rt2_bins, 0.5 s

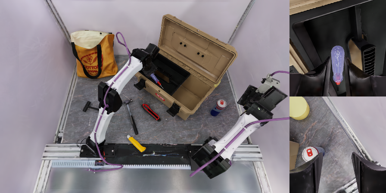R 199 -476 250, 69 -42 -59, -52 -86 -1, 56. L 436 2 164, 46 -3 -89, 54 -78 31, 21. Camera -166 9 954, 49 3 -87, 1 -100 -3

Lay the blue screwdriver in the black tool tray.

0 128 128 128 128 128 128 79 128 128 128 128 128 128 223
